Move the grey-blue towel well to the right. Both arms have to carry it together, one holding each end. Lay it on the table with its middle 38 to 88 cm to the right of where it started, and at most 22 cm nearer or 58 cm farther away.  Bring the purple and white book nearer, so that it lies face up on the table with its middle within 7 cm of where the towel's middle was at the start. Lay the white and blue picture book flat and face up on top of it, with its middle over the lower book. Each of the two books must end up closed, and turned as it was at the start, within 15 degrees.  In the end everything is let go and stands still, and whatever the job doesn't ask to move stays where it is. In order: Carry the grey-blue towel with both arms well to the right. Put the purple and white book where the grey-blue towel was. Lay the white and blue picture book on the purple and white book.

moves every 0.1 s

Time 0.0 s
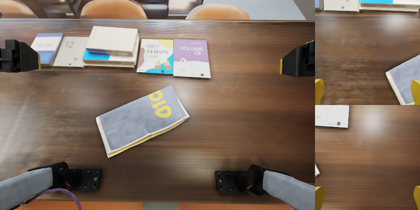C566 R584565303501589546600499501093 L408567308501588547600500498093

R493506502498499500467 L503506497499499499467
R486511504497497500467 L506511495497498499467
R474522507494495501483 L511520490495495497483
R465530510492494501500 L515523487495493496500
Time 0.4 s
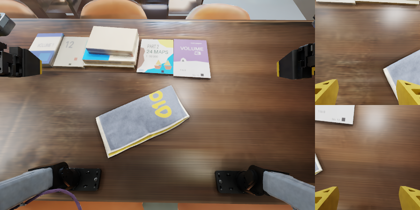C566 R578568304498591542600499507061 L411573306503591541600497498061

R455539515490493501500 L518530482494489496500
R448544517489492501500 L520535480493487496500
R445546519488493501500 L521538479492485495500
R444547520488493500500 L520539480492484495500
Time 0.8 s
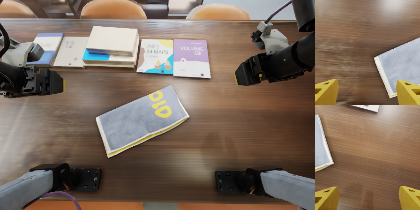C566 R560583309492596527598502521061 L419587299505595530599492507061

R444547520488493500500 L520540481492483495500
R444548519488493501500 L520540481492483495500
R444548517488493501500 L521540481492482495500
R442547517488492502500 L521540482492482495500
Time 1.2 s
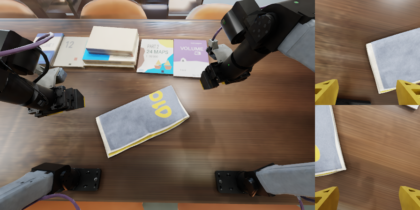C566 R543600314492599511595504532061 L427602291507598517597489520061

R439543517488491502500 L522540482492482495500
R435539519489491504500 L522541482492483494500
R439540517490492505500 L521544484493484494500
R446545512490493506500 L521546486494485493500
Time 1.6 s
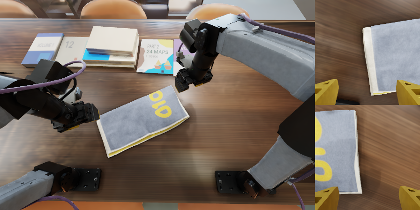C566 R525616321493600499591507542061 L433618283508599507594491533061

R464542505492496505500 L516542493497489494500
R478538501494498505500 L512538500499492495500
R487525499497499504500 L508528505501494496500
R491521496497500504500 L507521505501496497500
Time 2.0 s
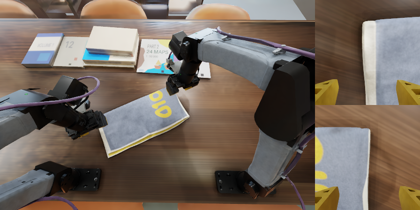C566 R519627324490599497589510544061 L435630282509599505591489540061

R494517493496500502500 L506511504502498497500
R495513491495500502500 L505505501
R495510490495500502500 L504502499
R496508490494500501500 L503501497
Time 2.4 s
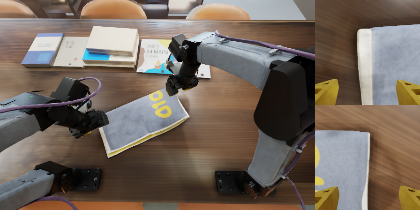C566 R519629324490599498589510544061 L436632284510599509590487541061

R496507489494500501500 L503501495497499498500
R496506489494500501500 L503501494497499499500
R496506491495500501500 L502501494497499499500
R498504493496500501500 L501501495
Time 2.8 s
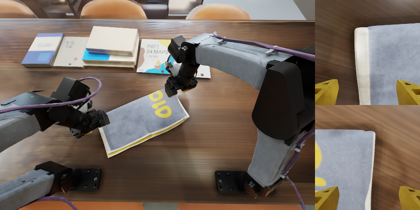C566 R517630323488599495589513544061 L437632284512599508590486541061

R500502494 L500501496
R501501496 L499501497
R502501496 L499501497
R503501497 L499501498
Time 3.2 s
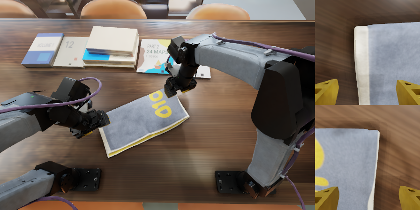C566 R517631323487599494589514543061 L437632283512599508590485542061

R503501497 L499501498
R502500498 L499500498
R502500498 L499500498
R502499499 L499500498
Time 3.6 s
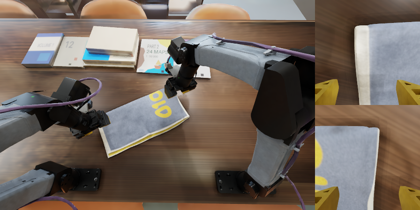C566 R517631322488599493589514543061 L437632283512599507590486542061

hold
hold
hold
hold
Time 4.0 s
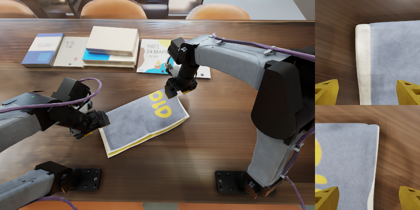C566 R517631322488599493589514543061 L437632283512599507590486542061

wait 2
R500501499 L501502499
R500503497 L503504497
R500505495 L504504497
R498504496 L506504499
R496502498503500501500 L506503501
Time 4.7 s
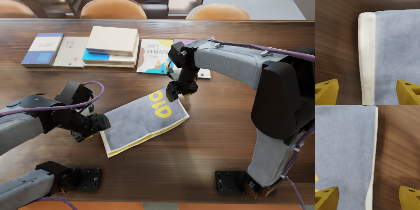C566 R519634319490599489589514543061 L437634279511599503590488542061

R494500501505500502500 L506503503504500499500
R493500501505500503500 L506503505505499499500
R493498502506500503500 L507503507505499499500
R493497501506500503500 L507502507506499499500
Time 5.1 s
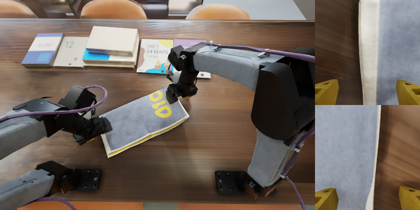C566 R519636317490599489590514542061 L438636277511599502590489542061

R500500500500500500500 L500500500500500500500
L500500500
hold
L500499502
L500499502
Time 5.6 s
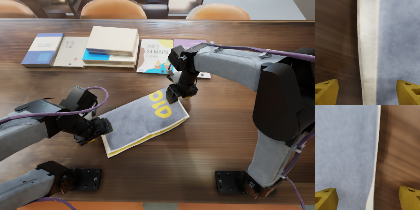C566 R519636317490599489590514542061 L439637277511599501590490541061

R500502500500500500460 L500502502501500500460
R499504500500500500460 L500505502501501500460
R501504501501500499460 L500505502501500500460
R504504503502500498478 L496505499500500502478
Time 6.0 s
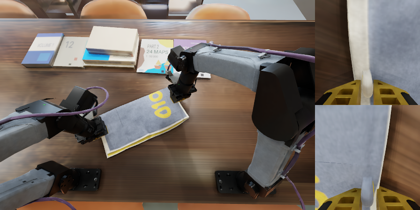C566 R518636316488598487589517542010 L440637277513599503590487541009

R505504504502500498491 L496504499499500503491
R505504505503500498492 L496503499499500503492
R505504504503500497492 L496503499499500503492
R503504504502500498492 L495502499
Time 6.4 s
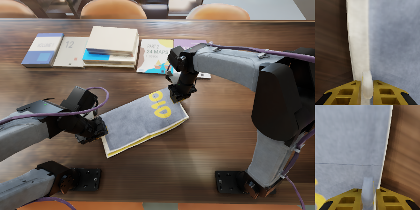C566 R518636316488598487589517542009 L440637277513599502590487541009

R503503504 L496502499
R503503504 L496502499
R501488501 L501486501500501502492
R500474498502501498492 L506470504
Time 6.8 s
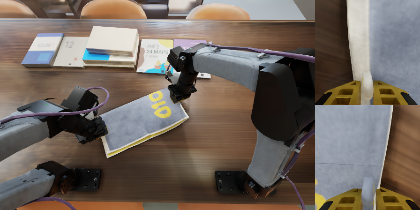C566 R518636316489599487589516543009 L440637277512599502590488542009

R503455496502502498492 L512451505502502500492
R507437495502503498492 L517439506503502498492
R516423494503504500492 L527435508504503495492
R525414493505505502492 L534436509505503494492
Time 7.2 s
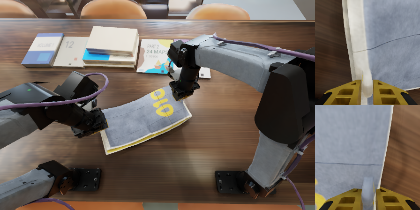C566 R521626316494599487591511541009 L446620281513599505592486537009

R547427492505507501492 L550453512505504491492
R567444494504508500492 L562469515505504490492
R580464495504508499492 L572484519505505489492
R583477494503508498492 L580487526507505486492
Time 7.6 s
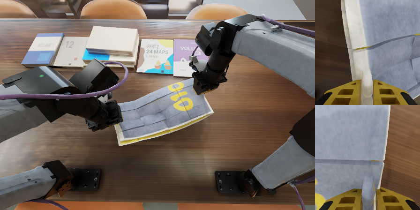C566 R542614314495599489594509532009 L463614284518598506594481530009

R580481498506507499492 L585486531510505483492
R578480502508506499492 L588484533511506482492
R578479502510505499492 L591483533512506481492
R577480503510505498492 L592481533512507480492
